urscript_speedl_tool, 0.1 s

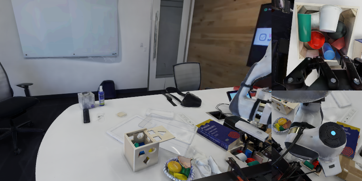R 635 590 684, 0 100 0, -44 0 90, 39. Camera 661, 1 35 94, 100 -3 0

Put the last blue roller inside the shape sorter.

speedl(in_tool([-0.001, -0.001, -0.005, 0.00, 0.00, 0.00]), a=5)
rq_move(142)
